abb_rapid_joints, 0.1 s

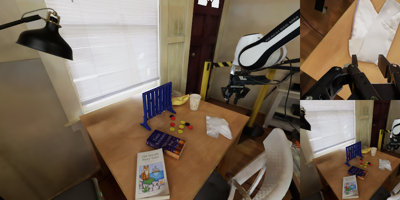R joints -23 -2 -20 -143 -2 141 30, 343 -318 173, -1 0 -100, 95 33 -1, 40. Camera 469 435 537, 42 -78 -46, -89 -45 -5
MoveAbsJ [-23.0,-2.4,-20.0,-142.7,-2.1,141.3,30.4], vmax, fine, tool0;
g_MoveTo 39.7;

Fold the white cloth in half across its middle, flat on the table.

Stop;
